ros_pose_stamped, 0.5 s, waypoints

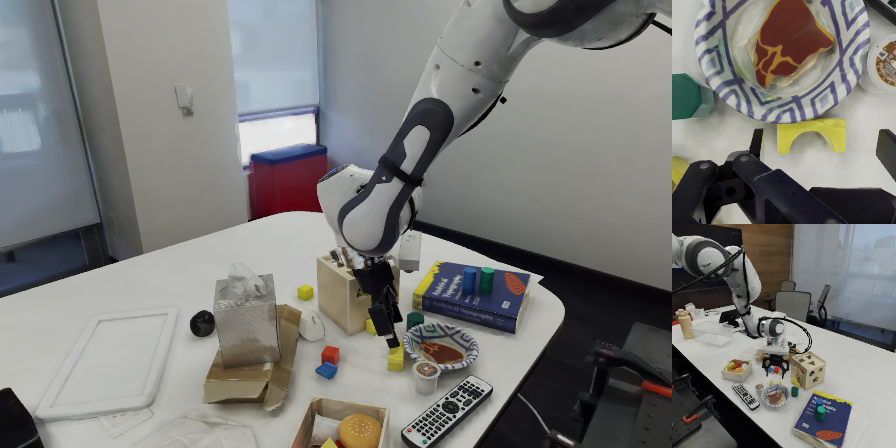R 552 -118 70, -31 -17 -93, -47 88 0, 81. Camera 154 534 599, 60 -71 -36, -77 -64 -2
pose: {position: {x: 0.5517, y: -0.1185, z: 0.0701}, orientation: {x: 0.237, y: -0.955, z: 0.043, w: 0.175}}
gripper: {position: 0.0814}

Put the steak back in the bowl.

pose: {position: {x: 0.5504, y: -0.1198, z: 0.0388}, orientation: {x: 0.238, y: -0.955, z: 0.041, w: 0.173}}
gripper: {position: 0.0823}
